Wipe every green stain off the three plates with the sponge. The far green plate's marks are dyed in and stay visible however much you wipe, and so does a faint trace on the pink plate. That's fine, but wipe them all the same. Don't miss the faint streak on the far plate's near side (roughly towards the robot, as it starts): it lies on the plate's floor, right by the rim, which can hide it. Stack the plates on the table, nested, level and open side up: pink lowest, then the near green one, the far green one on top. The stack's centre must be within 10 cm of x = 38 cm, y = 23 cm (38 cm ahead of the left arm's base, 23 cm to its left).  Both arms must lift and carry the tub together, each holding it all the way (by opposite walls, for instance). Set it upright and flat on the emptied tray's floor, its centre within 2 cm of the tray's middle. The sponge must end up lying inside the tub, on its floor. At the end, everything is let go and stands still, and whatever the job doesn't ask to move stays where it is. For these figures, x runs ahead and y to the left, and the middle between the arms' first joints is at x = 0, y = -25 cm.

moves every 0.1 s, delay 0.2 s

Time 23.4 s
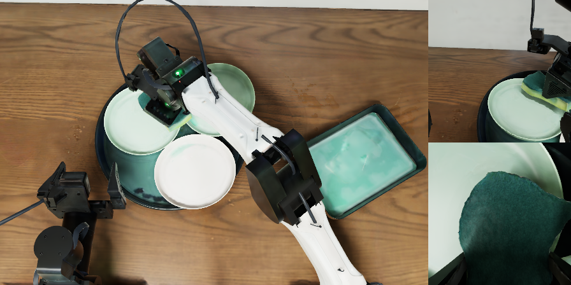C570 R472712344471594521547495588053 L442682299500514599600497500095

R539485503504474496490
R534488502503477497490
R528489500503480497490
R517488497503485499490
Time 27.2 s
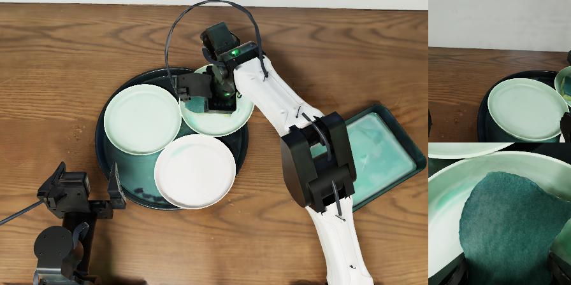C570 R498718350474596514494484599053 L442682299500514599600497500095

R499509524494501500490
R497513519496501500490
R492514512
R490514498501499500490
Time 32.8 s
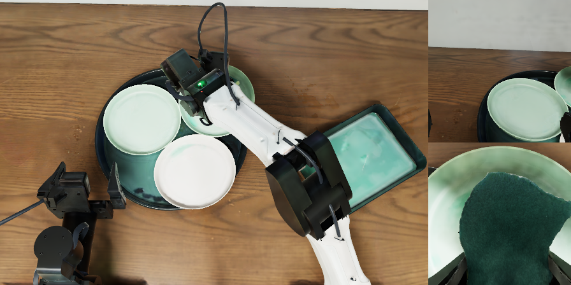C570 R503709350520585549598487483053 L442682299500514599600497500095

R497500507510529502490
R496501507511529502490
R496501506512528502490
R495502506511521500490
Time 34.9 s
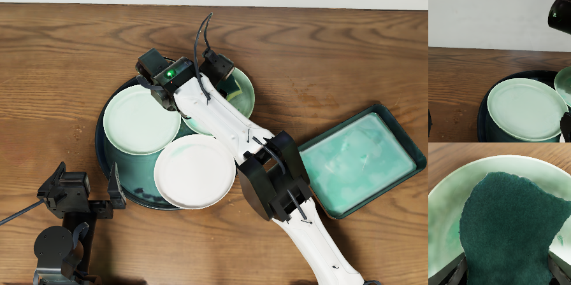C570 R502711351542579545578494438053 L442682299500514599600497500095

R506524497
R510519492499500499490
R513514487501499501490
R515508487
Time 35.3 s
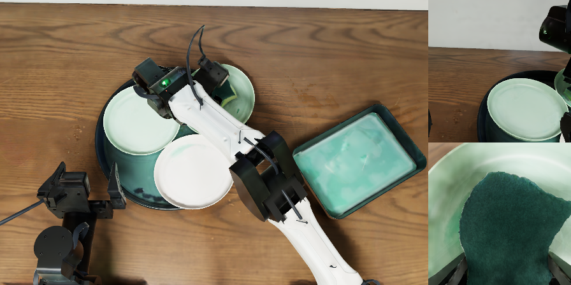C570 R500716352542577547578496437053 L442682299500514599600497500095

R516508489496500499490
R511509497493500496490
R507509504491501495490
R498509509491501495490
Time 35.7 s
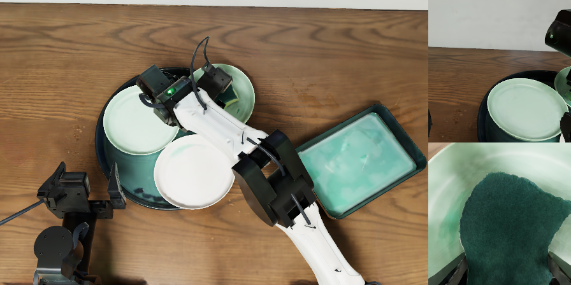C570 R502717350540576551578501437053 L442682299500514599600497500095

R492509512493502497490
R494510507495502499490
R495511503
R501511494500501503490
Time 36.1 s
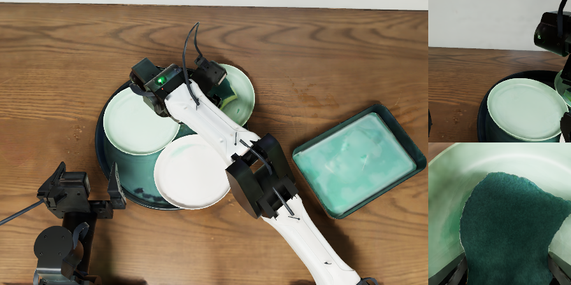C570 R500717352546577544577490438053 L442682299500514599600497500095

R507512489502500504490
R513505488499500505490
R515499490495500505490
R513493494494500504490
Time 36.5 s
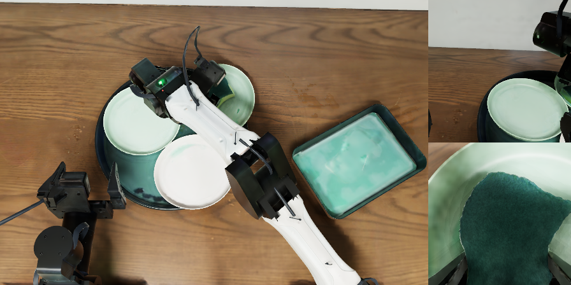C570 R499717353543576548577496437053 L442682299500514599600497500095

R509487496495499504490
R508477498495499503490
R507468498496500502490
R518466495497499504490
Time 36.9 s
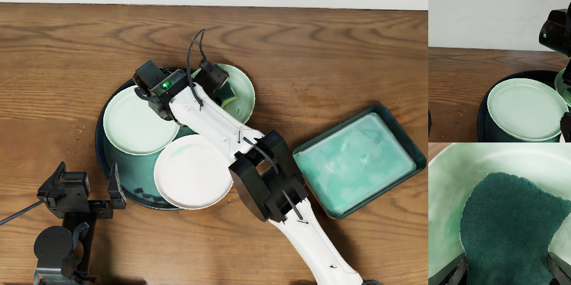C570 R501717351542578546578495437053 L442682299500514599600497500095

R527470495500499506490
R541475487497498505490
R533479490497498504490
R532481488497497504490
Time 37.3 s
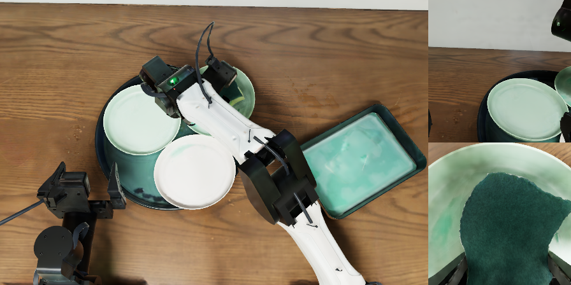C570 R506712349541579545578495438053 L442682299500514599600497500095

R534485484497497504490
R540485479495496504490
R531484486497497504490
R531484487497497504490
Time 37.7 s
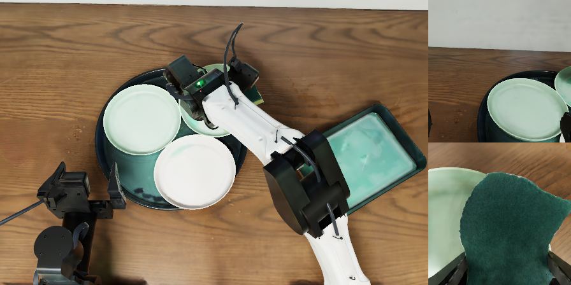C570 R517709345539581543579495438053 L442682299500514599600497500095

R534488484497496504490
R540489478496496504490
R531488485497497504490
R530489485497496504490
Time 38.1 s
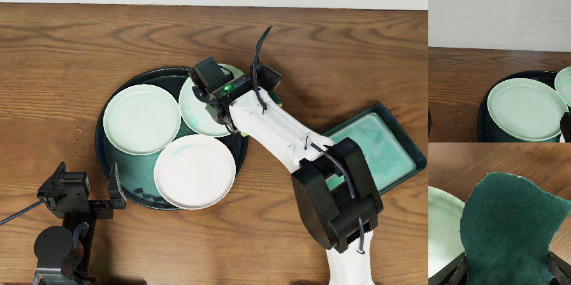C570 R529706340537583542580495440053 L442682299500514599600497500095

R532492483497496505490
R539493477496495504490
R529492484497496504490
R528494484497495504490
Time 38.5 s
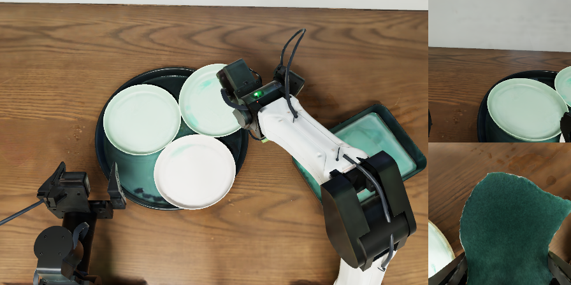C570 R538704336535584541580495440053 L442682299500514599600497500095

R531498481497495505490
R539499476496495505490
R528496483497496504490
R526497483497495504490
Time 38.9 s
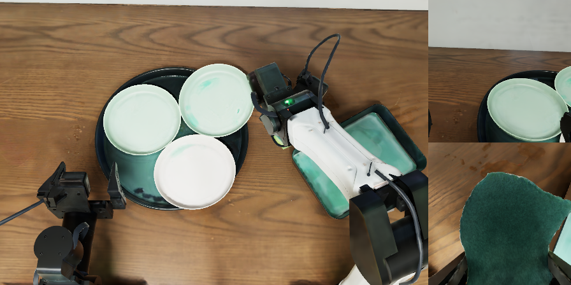C570 R550702331533586539581496441053 L442682299500514599600497500095

R529501481497494504490
R537503476497494505490
R526501482498495504490
R524502482497494504490
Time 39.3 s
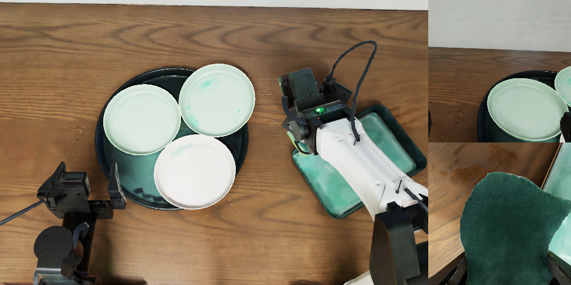C570 R559702328531587538582496442053 L442682299500514599600497500095

R527504481497493505490
R535505477497494506490
R523502482499494505490
R520504483498492505490
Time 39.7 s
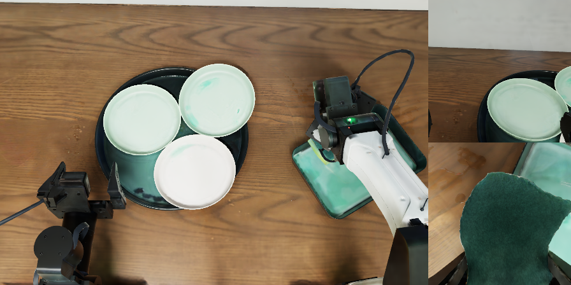C570 R573703322529589536582496443053 L442682299500514599600497500095

R524507481498492505490
R530509479498493505490
R519519483499493505490
R506526489500493504490
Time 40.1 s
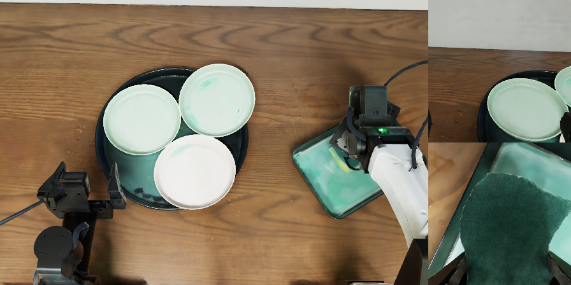C570 R581704319527590534583497444053 L442682299500514599600497500095

R498530490499493504490
R496530490498495504490
R496529489497496504490
R496526489497497504490
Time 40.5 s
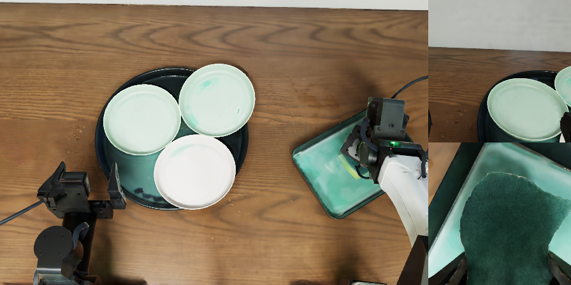C570 R586710318525589537585498447053 L442682299500514599600497500095

R496522490497498504490
R496519491498498504490
R496518491498498504490
R496518490498498504490
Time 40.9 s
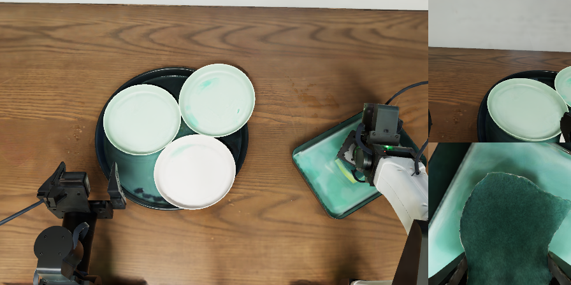C570 R586715317525590536585498448053 L442682299500514599600497500095

R497518490498498504490
R496517490498498504490
R496513490498498504490
R496510490498498504490
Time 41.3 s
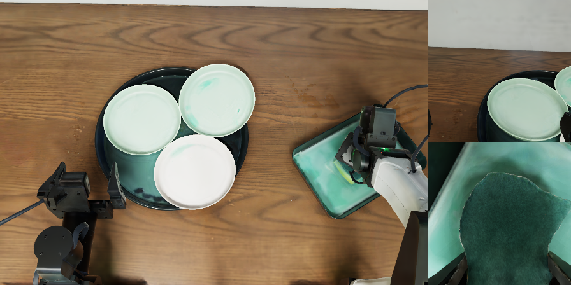C570 R586718317525590536585498448053 L442682299500514599600497500095

R496509491499498504490
R497509491499498504490
R497509491499498504490
R497506493499498503490
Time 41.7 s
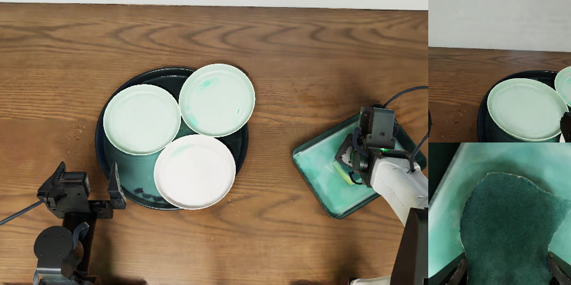C570 R586719317524590536585498448053 L442682299500514599600497500095

R497502497
R498500499
hold
hold
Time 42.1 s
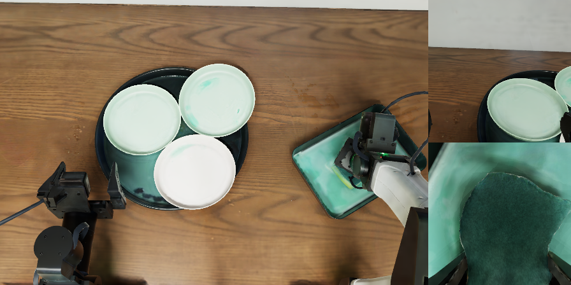C570 R585721315522591535586499449053 L442682299500514599600497500095

hold
hold
hold
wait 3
R500499500500501500532 L506501499496502502460
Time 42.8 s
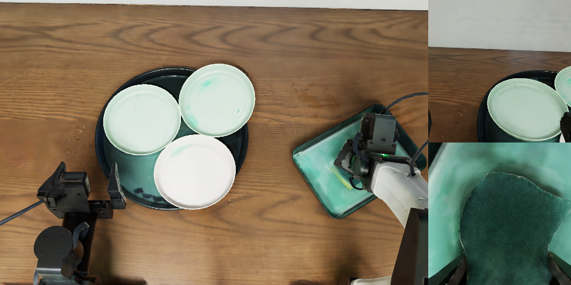C570 R585721315521591535586499450053 L442682299500514599600497500095

R500499500500501500532 L513503498493504505460
R500499500500501500525 L521503496488507508462
L524497495487507511480
R500494500502501500500 L524495495487507513491
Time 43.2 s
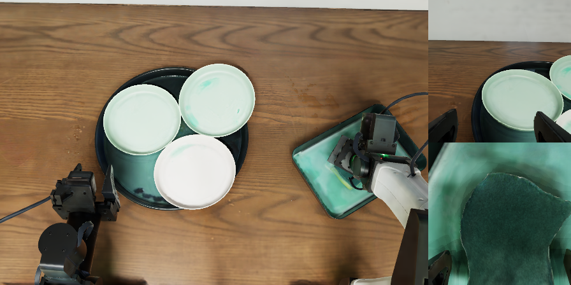C570 R585721315521591536586500450083 L446685298505522598600499495051

R500489500504500499500 L523496496487506514500
R500482500504500499500 L521497496487505514500
R500480499503500499500 L522497497486505514500
R500471500500501500500 L521496498488504512500
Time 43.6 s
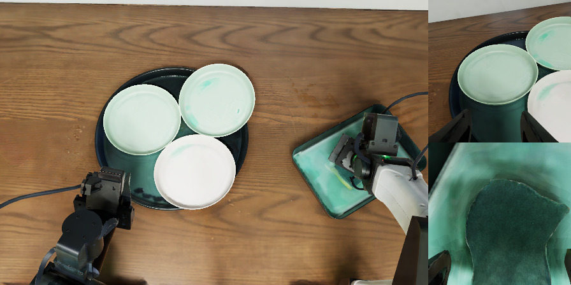C570 R585718315521590538586501450084 L457687296514541590598510480037

R501462503499501500500 L521495499489504510500
R502460513 L515494500492502507500
R502457518505500499500 L518494500491503507500
R502460513501500500500 L523496498489505508500
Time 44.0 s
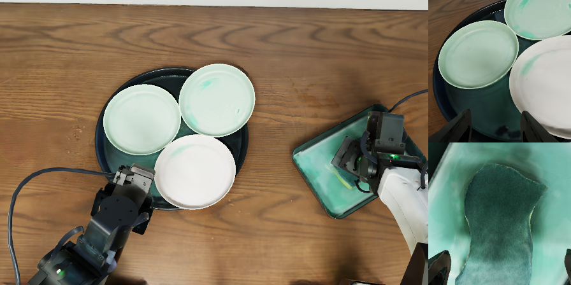C570 R584710312521592535586499450084 L465690293514560578592521467037

R502470512 L528497498487507509500
R502478514504500499500 L530498497486507509500
R501488510504501499500 L531497497486507509500
R501490509503501500500 L534497497485508508500
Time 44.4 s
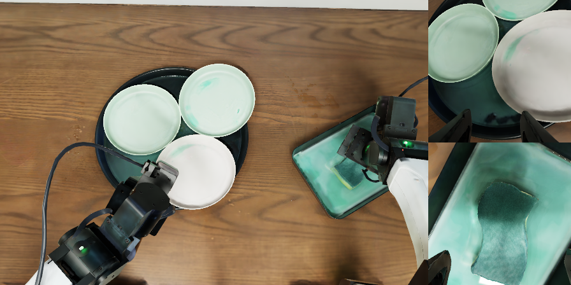C570 R584702313520592533586499450084 L472691292511573567586526457037

R502490509503501500500 L535498496485508507500
R502490509503501499500 L536500495484509507500
R501492507 L536500494484509507500
R501496504 L537501494483509507500
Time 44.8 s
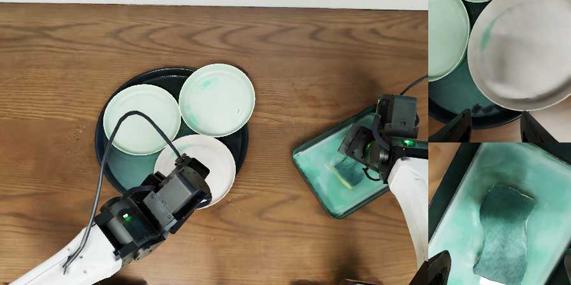C570 R585701314521592535586499450084 L482693290504587549576529442037

R501498502 L536502493483510507500
L536502493483511507500
L533504493482512508500
L531505494482512508500
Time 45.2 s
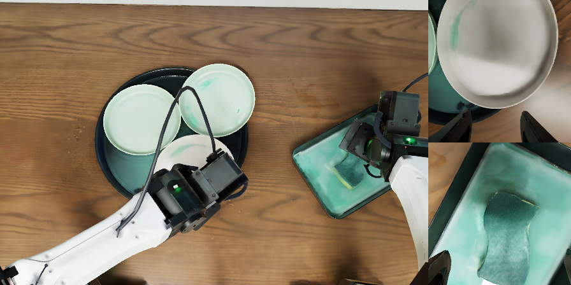C570 R585699315521591536586500449084 L492694288496595530567525431037

L524510496487509505500
L518513497493507501500
L511512497496505500500
L509510498497504500500
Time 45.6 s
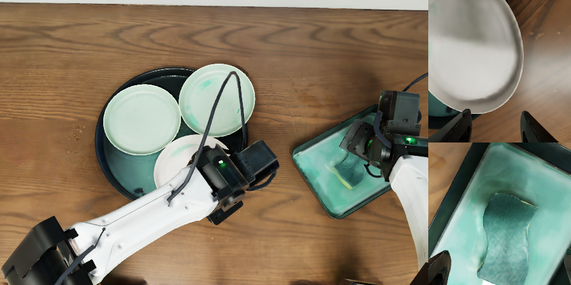C570 R585699315521591536586500449084 L499697287490598517560520423037

L508511498497503500500
L507512498497502501500
L506512498497502501500
L506512498498502501500
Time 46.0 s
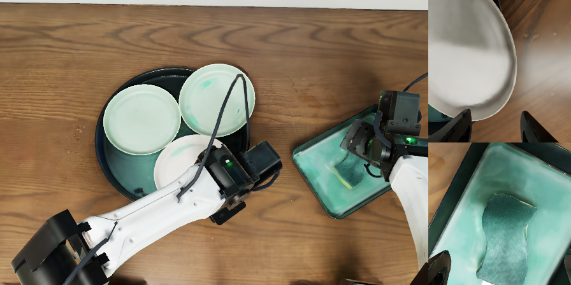C570 R585699315522591536586500449084 L500700287490598515558519421037

L506510498498502500500
L504508497498502500500
L503507496498502501500
L502506496498502501500
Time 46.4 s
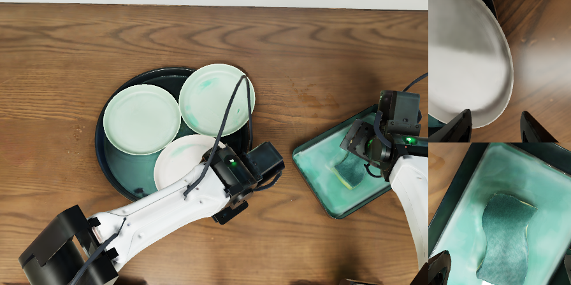C570 R585699315522591536586500449084 L501702288490598515558518421037

L501506496498502501500
L501505496
L501505496
L501505497
L500504498
L499503498
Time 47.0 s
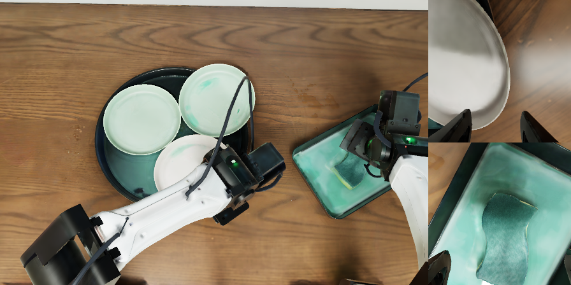C570 R585700315522591535586499449084 L502702287490598514557518420037

L499502499
L499501499
hold
hold
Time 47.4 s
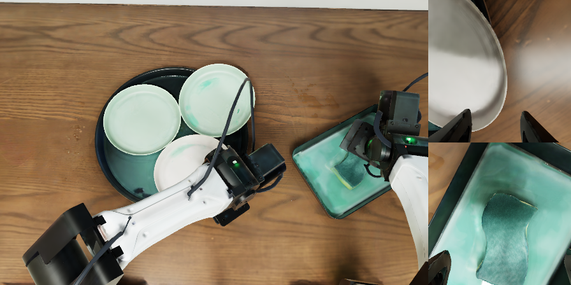C570 R585700315522591535586499449084 L502703287490599514557517419037

L503509501499500500500
L507516502498500499500
L507518501
L503516500
L500512501
L499511501
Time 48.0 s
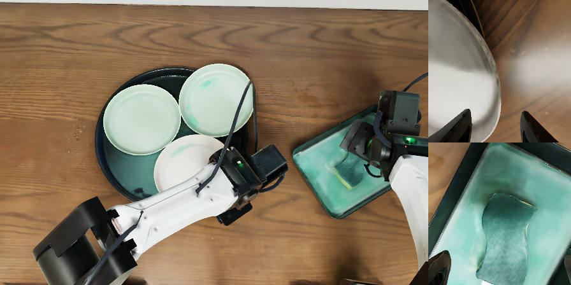C570 R585700315522591535586499449084 L504709288490599512557515419037

L498510501
L498509502
L498508502
L498508502
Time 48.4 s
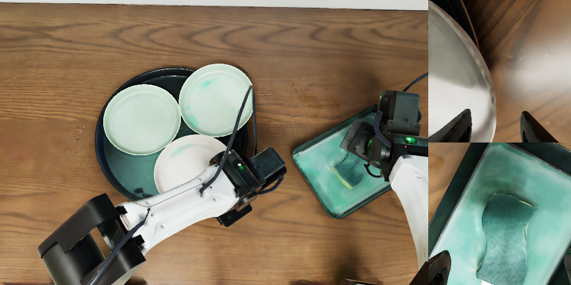C570 R585700315522591535586499449084 L504712288491599512556515419037

L498507502
L498504502
L498502502
L499500502
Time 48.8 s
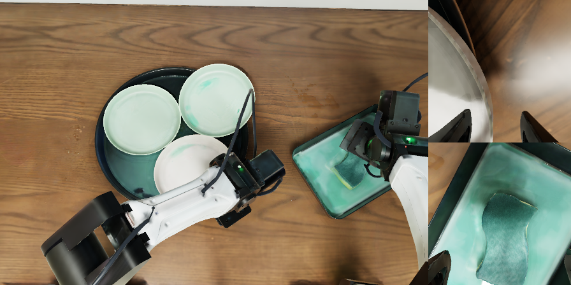C570 R585700315522591535586499449084 L504714288491599512556515419037

L499500502
L499500502
L499500502
L499500502
L499500502
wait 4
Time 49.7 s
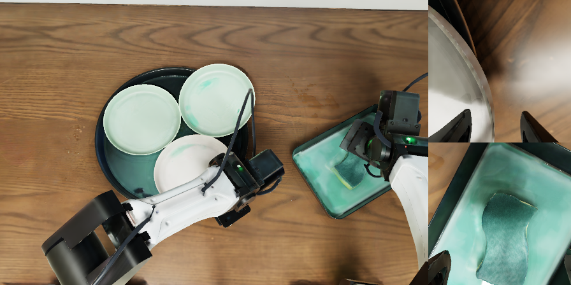C570 R585700315522591535586499449084 L504715288490599512556515419037

hold
L500499500499500500464
L500499500499500500464
L500499500500500500488
hold
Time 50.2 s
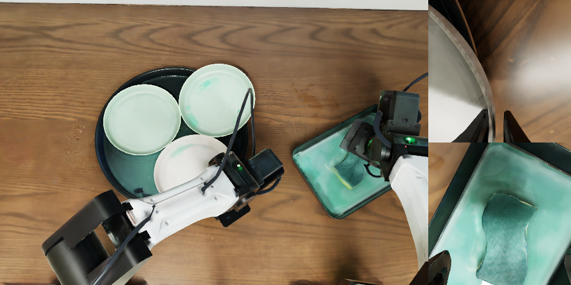C570 R585700315522591535586499449084 L504715288490599512556515419007

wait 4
L501496499501500499498
L502492498501500498498
L502486498502500497498
L502480498502500496498
L503469498502500497498
L505460500503500497498
L510452504504500496498
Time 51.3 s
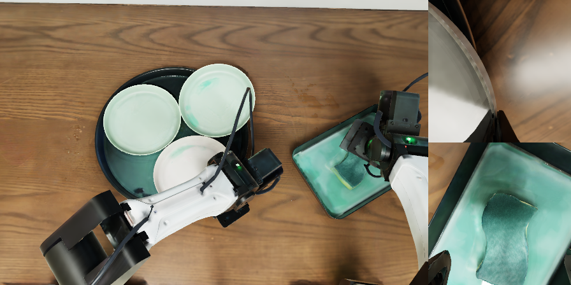C570 R585700315522591535586499449084 L503714287490599509557514419003

L511448506504500496498
L510460506504500496498
L510474506505500495498
L507484503504500496498
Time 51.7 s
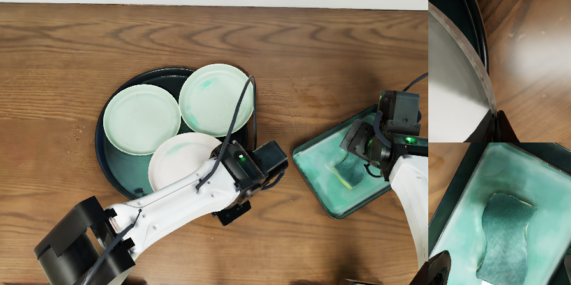C570 R585700315522591535586499449084 L503703286487599507556513418003

L505486502504500496498
L505486502504500496498
L505486502504500496498
L505487503504500496498
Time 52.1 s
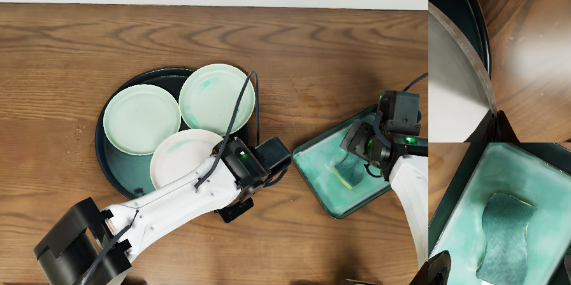C570 R585700315522591535586499449084 L503701287488599508556513418003

L503491503503499497498
L501496502
hold
hold
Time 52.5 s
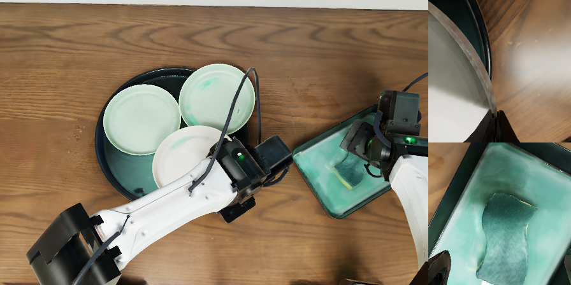C570 R585700315522591535586499449084 L505698287492599510556513418003

hold
hold
L485499504501500501498
L472498507
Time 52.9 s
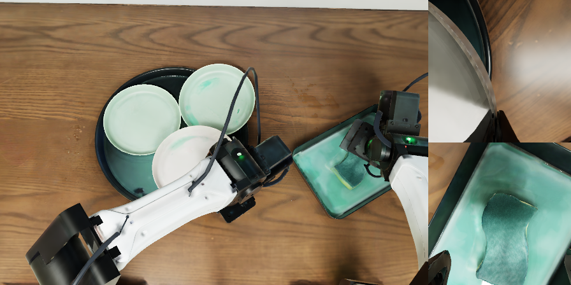C570 R585700315522591535586499449084 L505698287492599510557513419003

L458499508501501503498
L450503509501502504498
L449506509500503505498
L462507506499504504498
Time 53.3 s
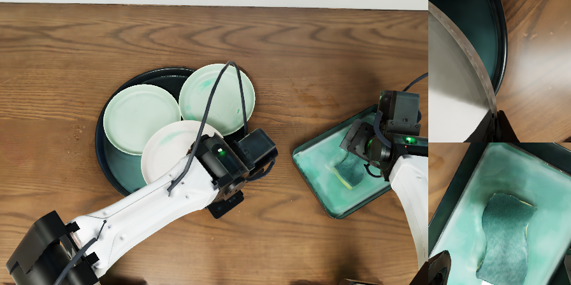C570 R585700315522591535586499449084 L495695290492599513559515421003

L463507505499504504498
L460507505499504504498
L452507506499503504498
L463507505499504504498
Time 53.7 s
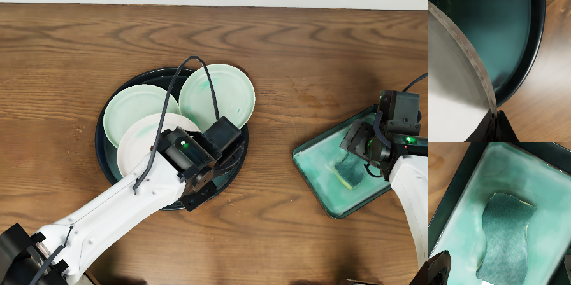C570 R585700315522591535586499449084 L484694293491599514559517421003

L464508504499505504498
L461510504498505504498
L453510505498504504498
L464509502498505504498
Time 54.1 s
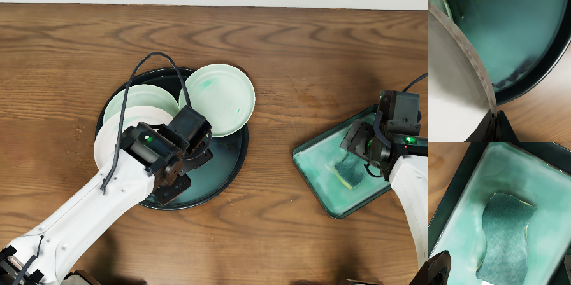C570 R585700315522591535586499449084 L474693296490598516559519422003

L465511502498505504498
L462512503498505503498
L455513503498504503498
L466512500497505503498
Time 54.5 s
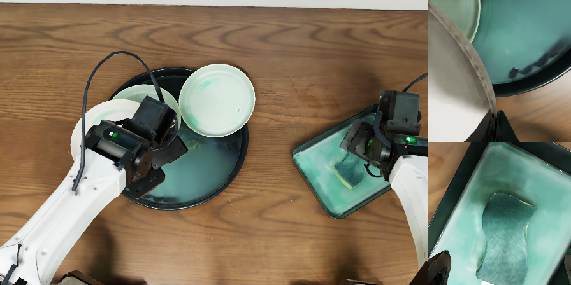C570 R585700315522591535586499449084 L460693299488598519560522423003

L468514500497506503498
L464516502497506502498
L457517502497505502498
L470515498496506501498
